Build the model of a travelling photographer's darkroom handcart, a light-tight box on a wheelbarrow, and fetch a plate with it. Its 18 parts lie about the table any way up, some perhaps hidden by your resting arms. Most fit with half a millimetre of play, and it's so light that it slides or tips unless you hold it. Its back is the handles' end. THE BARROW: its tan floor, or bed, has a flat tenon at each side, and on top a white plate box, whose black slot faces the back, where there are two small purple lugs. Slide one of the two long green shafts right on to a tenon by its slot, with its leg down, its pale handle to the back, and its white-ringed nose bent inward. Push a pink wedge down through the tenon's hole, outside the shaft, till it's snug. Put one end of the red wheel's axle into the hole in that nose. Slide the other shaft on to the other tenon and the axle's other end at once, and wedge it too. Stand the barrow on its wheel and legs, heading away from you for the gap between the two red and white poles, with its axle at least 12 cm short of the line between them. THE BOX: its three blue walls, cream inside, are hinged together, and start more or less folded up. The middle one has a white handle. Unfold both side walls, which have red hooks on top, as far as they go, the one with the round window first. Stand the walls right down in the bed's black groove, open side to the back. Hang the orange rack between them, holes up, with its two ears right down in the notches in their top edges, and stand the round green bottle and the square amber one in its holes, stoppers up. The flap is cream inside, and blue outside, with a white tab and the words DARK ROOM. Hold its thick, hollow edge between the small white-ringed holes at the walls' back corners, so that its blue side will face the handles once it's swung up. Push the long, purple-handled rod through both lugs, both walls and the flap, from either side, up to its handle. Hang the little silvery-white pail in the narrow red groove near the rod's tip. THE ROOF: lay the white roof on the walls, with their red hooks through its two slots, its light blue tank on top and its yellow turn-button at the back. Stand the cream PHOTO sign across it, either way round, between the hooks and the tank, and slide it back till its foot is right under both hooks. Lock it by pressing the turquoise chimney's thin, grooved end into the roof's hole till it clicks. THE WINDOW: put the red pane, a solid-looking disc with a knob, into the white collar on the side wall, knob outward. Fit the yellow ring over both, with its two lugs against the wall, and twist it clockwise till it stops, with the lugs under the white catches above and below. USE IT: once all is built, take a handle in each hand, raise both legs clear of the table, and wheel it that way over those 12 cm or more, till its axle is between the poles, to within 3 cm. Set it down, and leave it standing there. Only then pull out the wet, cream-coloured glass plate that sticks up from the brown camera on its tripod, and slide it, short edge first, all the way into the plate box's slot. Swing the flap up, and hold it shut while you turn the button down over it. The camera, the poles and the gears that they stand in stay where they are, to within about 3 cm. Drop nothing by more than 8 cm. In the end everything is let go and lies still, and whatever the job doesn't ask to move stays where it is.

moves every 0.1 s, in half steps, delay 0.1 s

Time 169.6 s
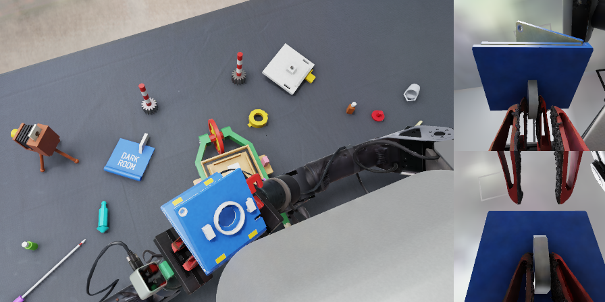C566 R496618272438435457561494421010 L488627267539412526559502420023

R497486501501502507491
R500494500
R499494502
R499494502
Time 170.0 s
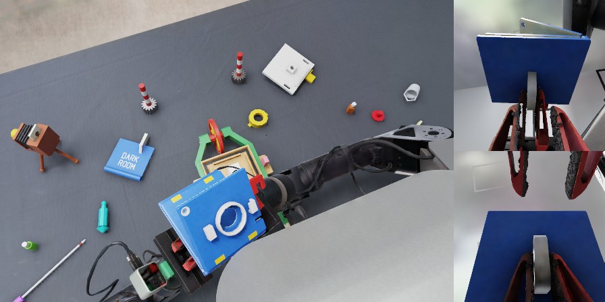C566 R495615272442431456559501420010 L488627267539412526559502420023

R499496502
hold
R500496500
R500496500
hold
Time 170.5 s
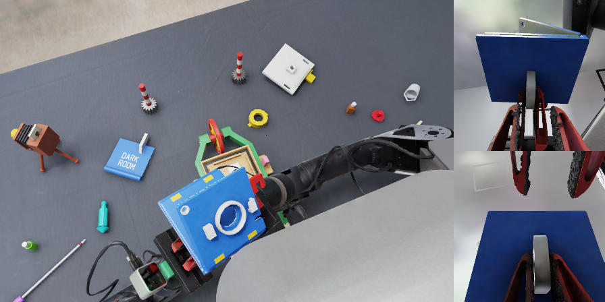C566 R495615272442431457559501419010 L488627267539412526559502420023

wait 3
L506484507
L512470513
L517458518
L516452519
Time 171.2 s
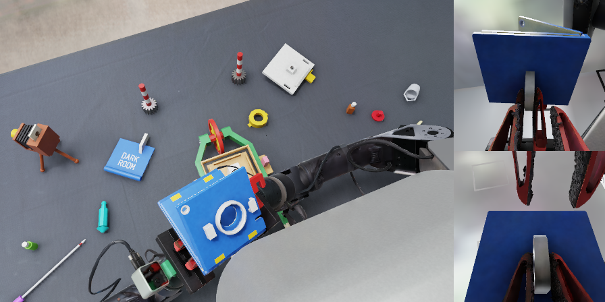C566 R495615272442431457559501419010 L489625268539412527559502419023

L513458516
L512464513
L509476510
L506482507
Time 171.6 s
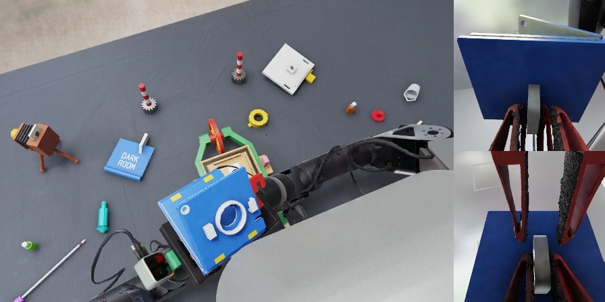C566 R495615272442431457559501419010 L492617271539412526559502419023

L502490505
L500494504
L500496504497500501477
L500496504497500501477
